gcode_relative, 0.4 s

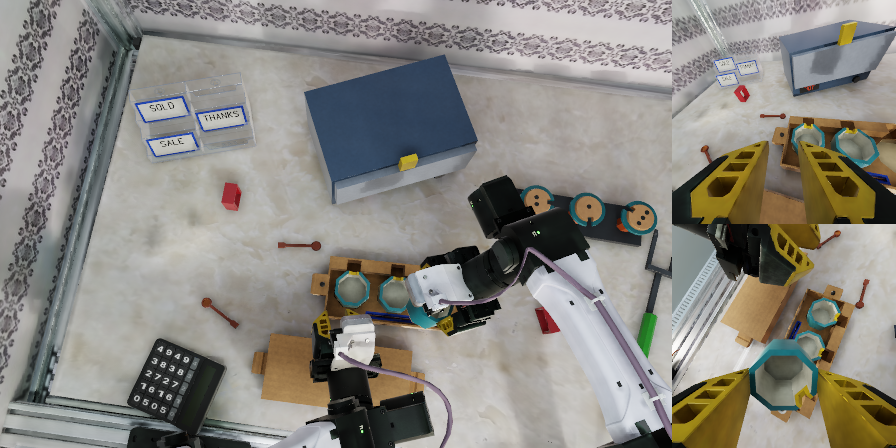R 287 -56 145, -31 46 -83, 90 43 -10, 58. L 245 89 130, 87 26 -41, 22 -96 -15, 26. Camera 188 83 946, 24 3 -97, 13 -99 0

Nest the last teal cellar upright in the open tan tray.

T1 G91 G1 X11.9 Y-11.9 Z-14.0 A-5.4 B-11.6 C10.3 S17.1
T2 G91 G1 X18.4 Y14.8 Z-7.9 A-10.5 B5.5 C10.7 S25.5
